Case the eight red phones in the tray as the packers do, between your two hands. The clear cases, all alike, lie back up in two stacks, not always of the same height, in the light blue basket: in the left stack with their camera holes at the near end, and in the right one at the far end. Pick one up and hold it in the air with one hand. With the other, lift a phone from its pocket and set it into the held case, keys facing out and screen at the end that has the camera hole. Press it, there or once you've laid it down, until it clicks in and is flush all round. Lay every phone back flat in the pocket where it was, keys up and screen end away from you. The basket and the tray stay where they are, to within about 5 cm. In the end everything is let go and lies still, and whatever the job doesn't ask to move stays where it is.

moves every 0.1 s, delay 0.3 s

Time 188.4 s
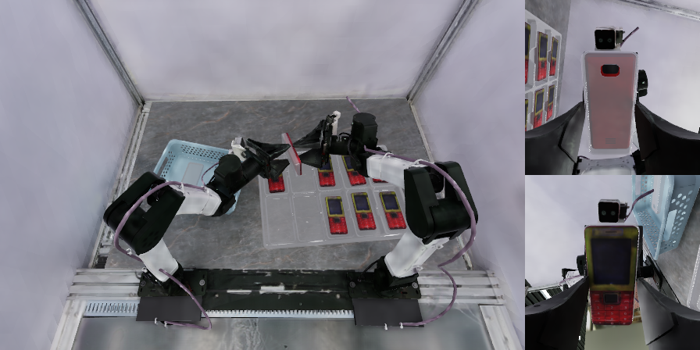C560 R519664368404515524511598483055 L514663366572503569489402515060

R487498490501495501490 L514495495502505500490
R492498492501496501490 L511495494502505500490
R495498492501497501490 L509496494502505500490
R497498492501497501490 L507496493502505500490
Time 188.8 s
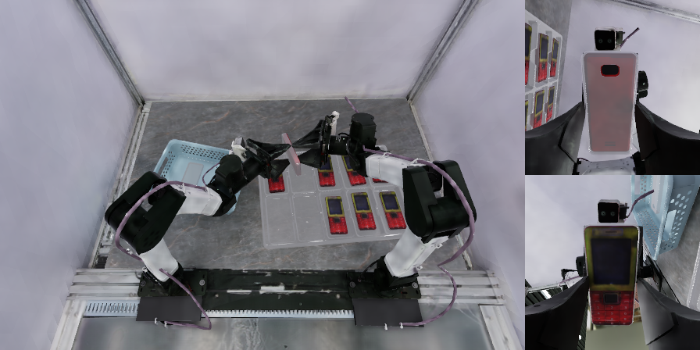C560 R518664368404515524511598483055 L514663366572503570489402516060

R499498493 L506496493502506500490
R498498493 L506496493502506500490
R498497492 L506496493502506500490
R498497493 L506496493502505500490
R498498493 L506496493502505500490
R498498493 L506496493501505500490
R498498493 L506496494501505500490
R498498494 L505496494501504500490
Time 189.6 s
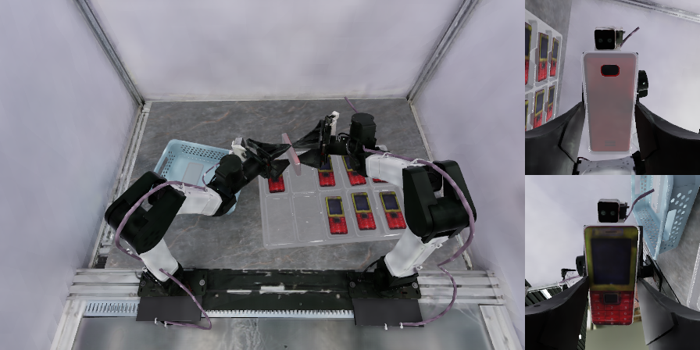C560 R518664368404515523511598483055 L515663366572503569489402516060

R498497495 L505496495502504500490
R497497495 L505496496502503500490
R497497496 L504496496502503500490
R497497496 L504496497
